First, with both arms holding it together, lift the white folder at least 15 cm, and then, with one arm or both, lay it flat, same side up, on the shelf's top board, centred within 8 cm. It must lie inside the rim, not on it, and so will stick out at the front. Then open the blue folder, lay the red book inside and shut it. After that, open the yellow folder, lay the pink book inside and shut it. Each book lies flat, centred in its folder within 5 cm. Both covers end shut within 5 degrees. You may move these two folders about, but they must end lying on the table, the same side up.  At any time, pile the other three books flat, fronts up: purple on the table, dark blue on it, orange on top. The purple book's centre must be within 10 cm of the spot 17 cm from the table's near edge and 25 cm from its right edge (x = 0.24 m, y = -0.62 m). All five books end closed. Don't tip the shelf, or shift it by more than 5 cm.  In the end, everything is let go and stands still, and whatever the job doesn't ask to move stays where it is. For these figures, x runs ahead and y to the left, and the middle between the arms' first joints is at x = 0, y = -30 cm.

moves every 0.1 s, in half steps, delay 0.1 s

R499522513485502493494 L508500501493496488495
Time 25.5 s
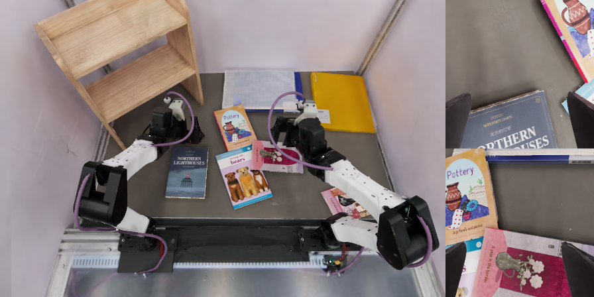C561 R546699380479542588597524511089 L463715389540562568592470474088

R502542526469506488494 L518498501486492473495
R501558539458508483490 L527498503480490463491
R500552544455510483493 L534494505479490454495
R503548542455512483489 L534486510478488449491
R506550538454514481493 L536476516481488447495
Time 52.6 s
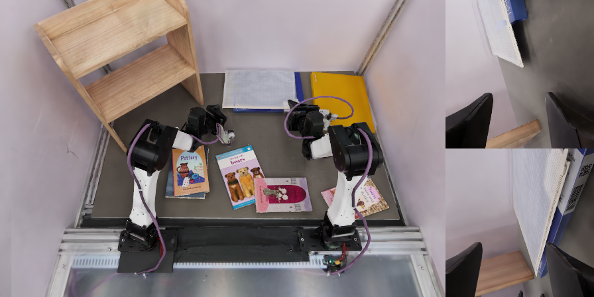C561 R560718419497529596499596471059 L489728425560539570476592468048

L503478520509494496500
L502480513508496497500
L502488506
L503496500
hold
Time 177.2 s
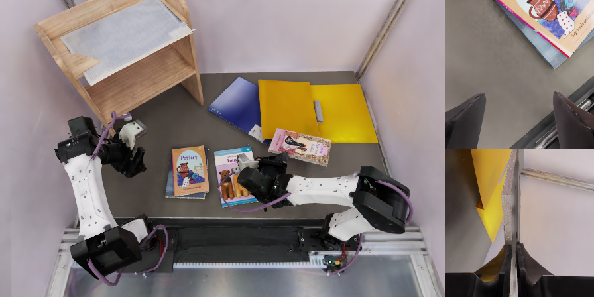C561 R548703360527529592502404529005 L427687346544577545573499431062

R508474569505514511496
R515478568504514512496
R528480579502518513496
R521482566504516512496
R522484563504514512496
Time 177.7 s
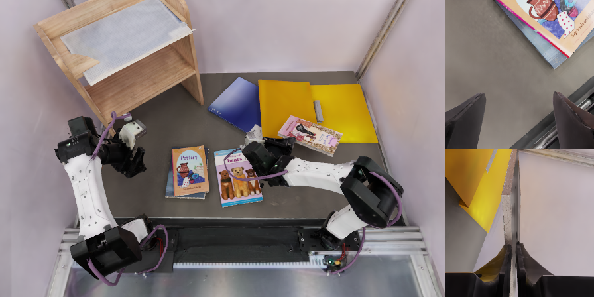C561 R556701373542529586507405529005 L427687346544577545573499431062

R524486567504514512496
R535486576504518512496
R530486565505514511496
R530488565504512509496
R530488568504514509496
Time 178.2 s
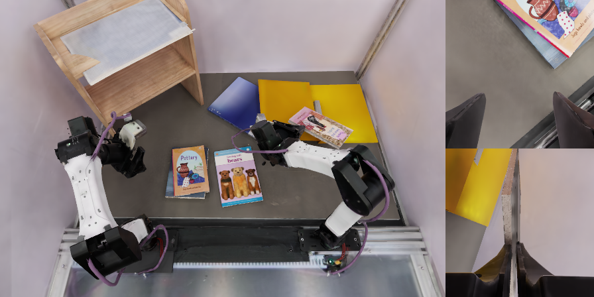C561 R566700384554532578513405530005 L427687346544577545573499431062

R536484580505518511496
R531486566505514511496
R535488561504514509496
R536490563503514508496
R540490575503518508496
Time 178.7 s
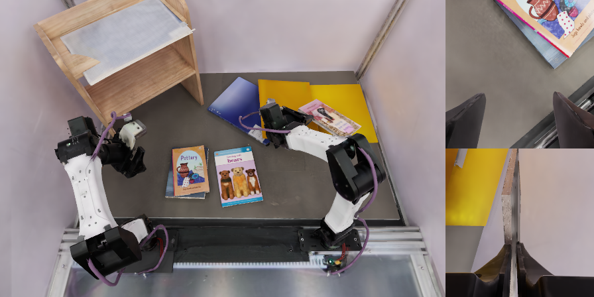C561 R575700395563534570519406528005 L427687346544578545573499431062

R530490562504514509496
R538492559504518509496
R539490560504518509496
R544490574504520509496
R535494558503516508496
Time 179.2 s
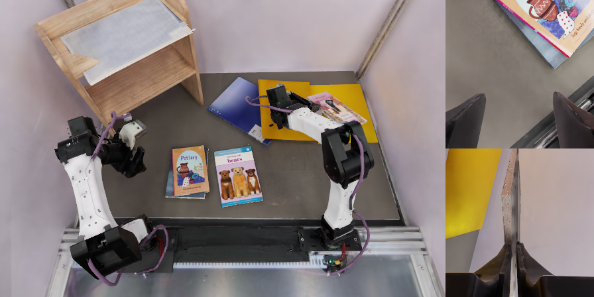C561 R583699407572536560524407527005 L427687346544578545573499431062

R542494554503518508496
R543494555502520506496
R546490570503522508496
R536494556505518506496
R543498548502520506496
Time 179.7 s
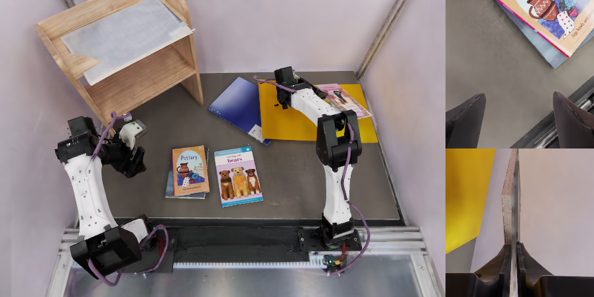C561 R593699420579538549530408524005 L427687346544578545573499431062

R547500547499522506496
R545496551501522504496
R544512550501516504496
R550526541497512502496
R543528538498508501496
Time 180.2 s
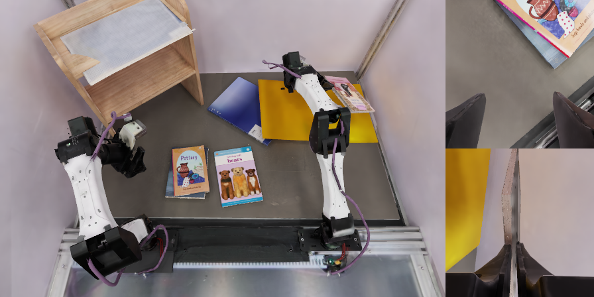C561 R602701430584540538535408520005 L427687346544577545573499431062

R537538544
R533548545
R520540535
R509528526
R499512518506494501496
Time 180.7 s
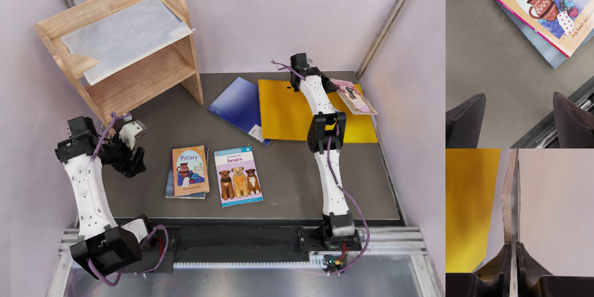C561 R611712436586541531536409521005 L427687346544577545573499431062

R494506519510496503496
R493518518510496503496
R493522520514496502496
R494544519514496502496
R495556516511496502496
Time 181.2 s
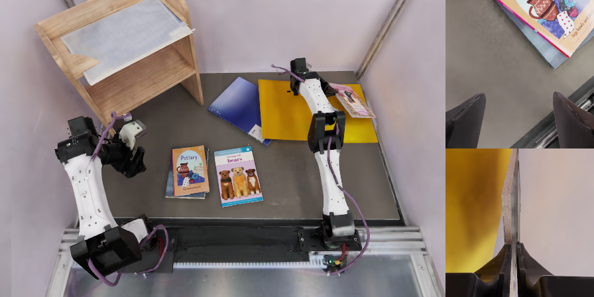C561 R611719436585542531536410523005 L427687346544577545573499431062

R494534522517496503514
R492526523514494505507
R493530520510494507517
R493528520511494505508
R494534519511496505519
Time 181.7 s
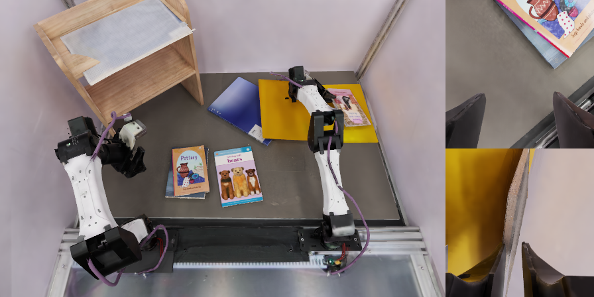C561 R611727436586540531535409521018 L427687346544577545573499431062

R495542516508496504512
R479530508508496504508
R462522498504496505500
R451504491501494504500
R439486485498494504500
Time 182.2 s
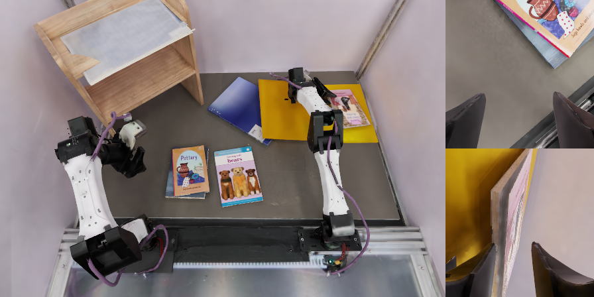C561 R611728437586539532535408516033 L427687346544577545573499431062

R429446488496488505500
R420408492496482505500
R406402494499470508500
R398404496505462514500
R413418499509464513500
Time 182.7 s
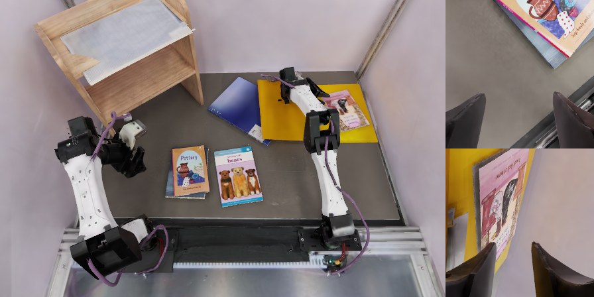C561 R601723433584541534534409525033 L427687346544577545573499431062

R410432502516462515500
R406450497518458514500
R414466491515460514500
R409462485518456514500
R409454485523456515500
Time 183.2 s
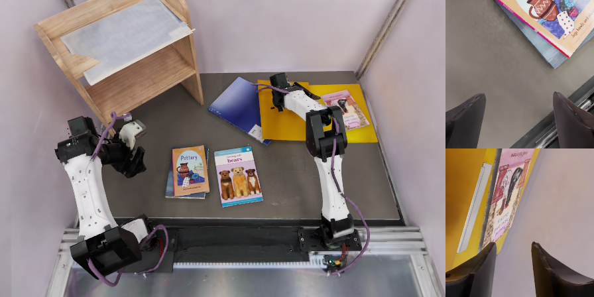C561 R588718426574546548531412536033 L427687346544577545573499431062

R419456480523458515500
R419456475523458515500
R423462469526456516500
R428468463523458515500
R431472456525456514500
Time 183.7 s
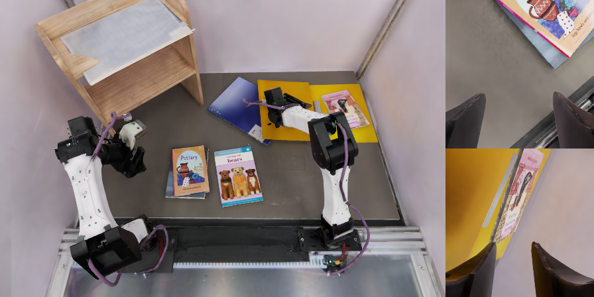C561 R578719413560548564525413543033 L427687346544577545573499431062

R432470458525456514500
R436474450525456514500
R442476448525456514500
R445478446528456514500
R449480448527458513500
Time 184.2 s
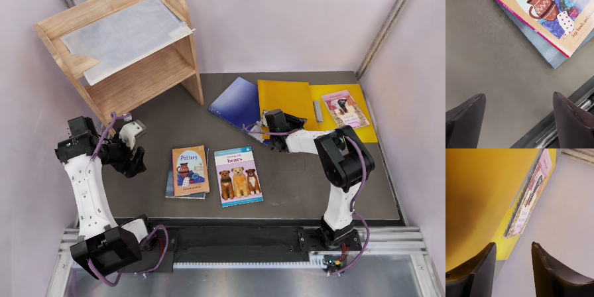C561 R572721399545548575518413545033 L427687346544577545573499431062

R453474470525464514500
R456474480525468514500
R461474487525472514500
R466480480522474513500
R465480483521476512500
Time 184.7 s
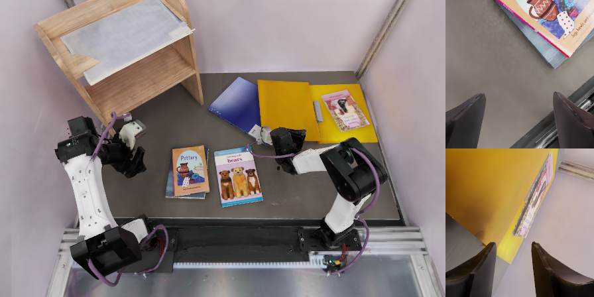C561 R570724388532546583511411545033 L427687346544577545573499431062

R466474490522478513500
R466472495521480512500
R468472496519482513500
R470474497518482511500
R469476495517482513500
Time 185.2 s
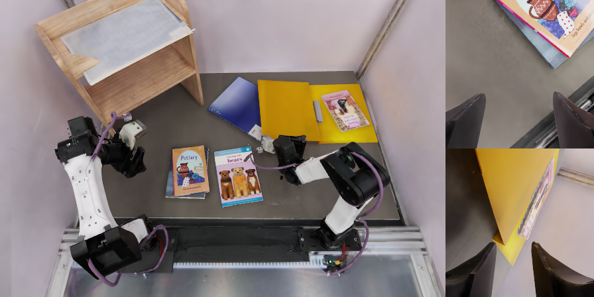C561 R570725384528544585509410543033 L427687346544577545573499431062

R471478494517482513500
R470474500517484513500
R471472504517486513500
R470470510517488513500
R471470508515488511500
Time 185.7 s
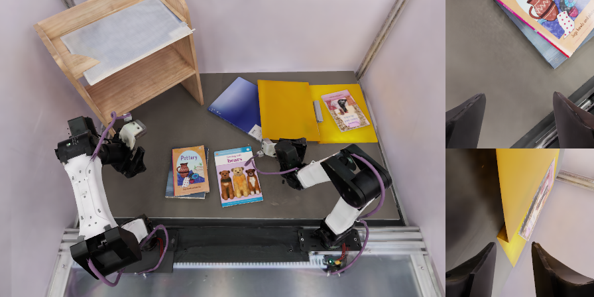C561 R570726382525543587508410542033 L427687346544577545573499431062

R473472507514488512500
R473474507513488511500
R476476508513490511500
R481482509510494507500
R492490506506496505500
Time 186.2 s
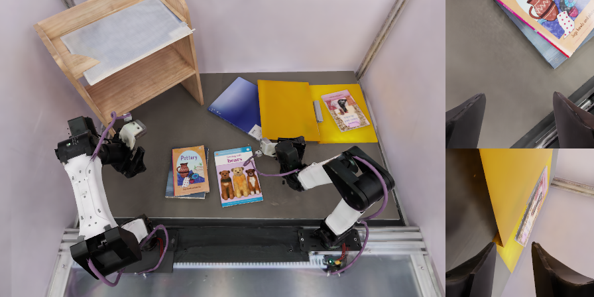C561 R567723383520540589509408539033 L427687346544577545573499431062

R497496502
hold
hold
hold
hold
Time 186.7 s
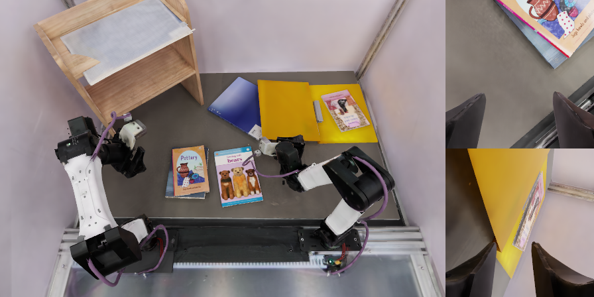C561 R566722383518538591510408537033 L427687346544577545573499431062

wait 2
R490520497
R478538494
R475544513
R481542531499504498500
R495516558504508502500
R496490580509508506500
R504472566511512519500
